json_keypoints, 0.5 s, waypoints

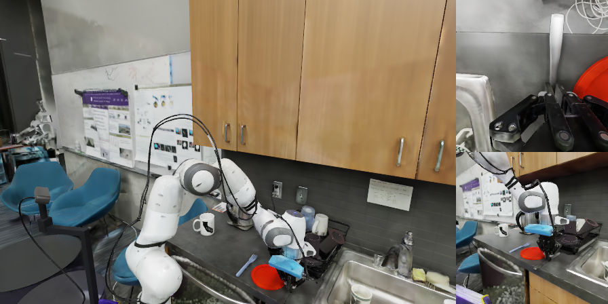R 315 -438 14, -3 0 -100, 35 93 -1, 12. Camera -590 -442 794, 93 29 -22, 29 -96 0
{"arm": {"points": [318.5, -437.8, 134.0, 308.9, -453.3, 14.3, 320.3, -423.2, 13.9]}}

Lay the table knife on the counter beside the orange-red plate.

{"arm": {"points": [319.1, -442.1, 133.2, 315.2, -451.5, 13.2, 322.2, -432.7, 13.2]}}
